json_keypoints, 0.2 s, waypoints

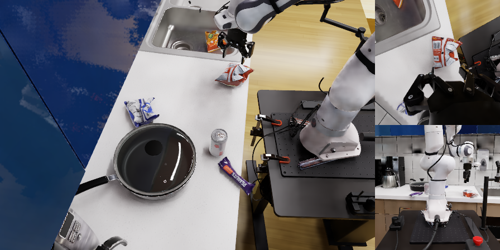R 337 -271 127, -1 1 -100, -88 47 1, 77. Camera 488 640 898, 2 -60 -80, -100 -4 0
{"arm": {"points": [337.7, -272.0, 247.3, 379.4, -294.2, 126.9, 294.1, -248.5, 127.7]}}

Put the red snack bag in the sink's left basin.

{"arm": {"points": [319.5, -294.3, 198.5, 362.3, -317.0, 78.5, 277.4, -270.7, 78.5]}}
